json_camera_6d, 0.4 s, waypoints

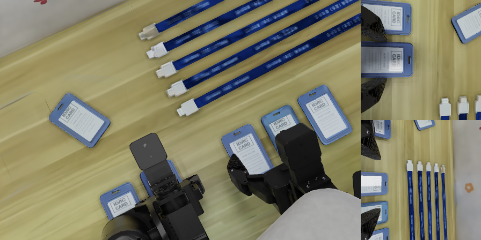R 132 40 900, -28 -41 87, 90 -42 10, 87. L -25 137 990, -11 -3 99, 90 -43 8, 68. Camera 1020, 0 -21 -98
{"right": {"position": [0.132, 0.040, 0.900], "rotation": [-0.330, -0.809, -0.487, 0.900, -0.425, 0.097], "gripper": 0.087}, "left": {"position": [-0.025, 0.137, 0.990], "rotation": [-0.427, -0.901, -0.077, 0.898, -0.433, 0.084], "gripper": 0.068}}

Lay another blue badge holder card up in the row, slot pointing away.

{"right": {"position": [0.132, 0.040, 0.900], "rotation": [-0.331, -0.808, -0.487, 0.900, -0.426, 0.096], "gripper": 0.088}, "left": {"position": [-0.024, 0.141, 1.000], "rotation": [-0.427, -0.901, -0.075, 0.898, -0.432, 0.086], "gripper": 0.056}}
